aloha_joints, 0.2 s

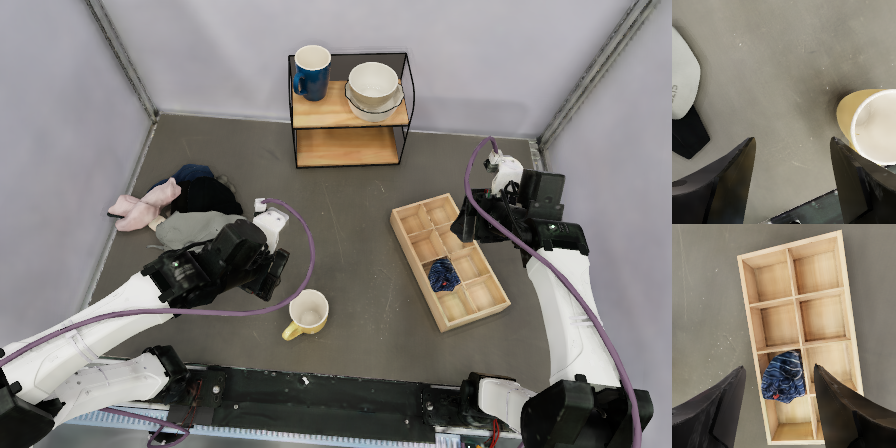R joints -3 73 65 -40 -20 -5, 329 -270 208, 64 31 -70, 23 -95 -20, 57. L joints -45 61 51 -41 -10 -14, 210 133 168, 56 -31 -77, -46 -89 2, 61. Camera -83 -14 921, 48 1 -88, 7 -100 2
[-0.779, 1.066, 0.897, -0.718, -0.182, -0.236, 0.70, -0.051, 1.268, 1.130, -0.691, -0.352, -0.083, 0.65]

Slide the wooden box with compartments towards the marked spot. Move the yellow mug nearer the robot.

[-0.893, 1.274, 1.088, -0.926, -0.238, -0.455, 0.53, 0.058, 1.535, 1.290, -0.859, -0.168, -0.207, 0.45]
